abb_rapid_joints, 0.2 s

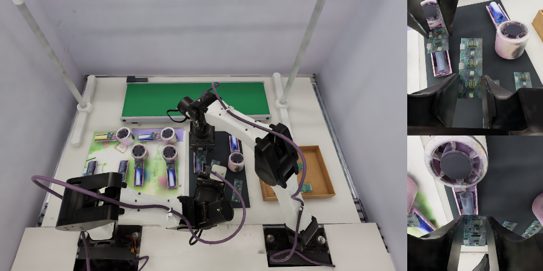R joints 45 128 114 -72 5 45, 290 10 77, 10 -1 -99, 0 -100 1, 27. L joints -85 98 46 8 -67 -40, 183 -29 88, 94 -19 -28, -21 -98 -2, 28. Camera -113 9 851, 52 0 -86, 2 -100 2
T_ROB_R: MoveAbsJ [45.4,127.5,113.9,-72.0,4.7,45.5], vmax, fine, tool0;
T_ROB_R: g_MoveTo 27.2;
T_ROB_L: MoveAbsJ [-85.0,97.8,45.6,7.9,-66.7,-40.2], vmax, fine, tool0;
T_ROB_L: g_MoveTo 27.6;

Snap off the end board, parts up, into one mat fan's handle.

T_ROB_R: MoveAbsJ [46.0,129.2,117.7,-71.5,7.0,43.3], vmax, fine, tool0;
T_ROB_R: g_MoveTo 0.0;
T_ROB_L: MoveAbsJ [-84.8,97.7,45.9,7.4,-66.4,-40.8], vmax, fine, tool0;
T_ROB_L: g_MoveTo 0.0;
